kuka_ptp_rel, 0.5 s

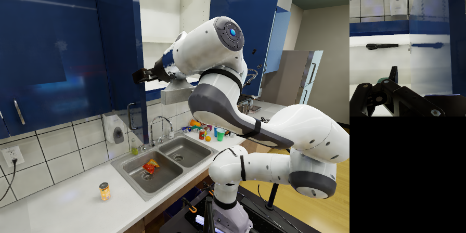R joints 5 -68 34 -117 -7 112 39, 200 294 804, 92 -6 -38, 7 100 2, 88. Camera -299 621 907, 68 -62 -38, -67 -74 0

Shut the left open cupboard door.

PTP_REL {A1 4.16, A2 -8.53, A3 -12.10, A4 -9.80, A5 -6.74, A6 0.35, A7 -6.53}
GRIP(87.8)
